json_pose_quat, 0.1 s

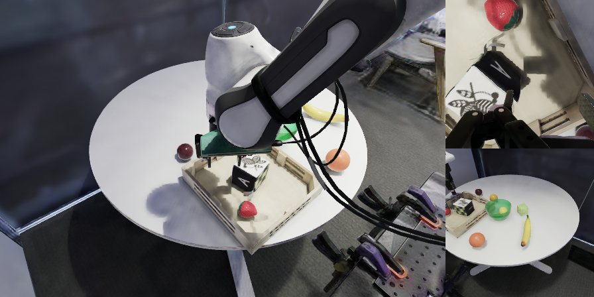R 554 223 121, 5 -2 -100, 55 84 1, 72. Camera 225 498 612, 54 -44 -71, -62 -78 1
{"arm": {"position": [0.554, 0.223, 0.121], "rotation": [0.028, 0.286, 0.958, -0.001], "gripper": 0.072}}

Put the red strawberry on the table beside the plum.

{"arm": {"position": [0.477, 0.220, 0.114], "rotation": [0.008, 0.370, 0.929, 0.001]}}
